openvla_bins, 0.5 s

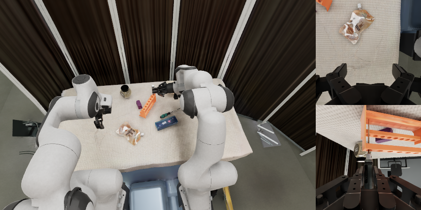R -19 -107 1295, -90 10 43, -18 80 -57, 17. L -302 86 971, 1 58 81, 7 81 -58, 85. Camera 1158, -1 -57 -82

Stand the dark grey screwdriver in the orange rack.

128 128 128 128 128 128 0 128 128 128 128 128 128 255
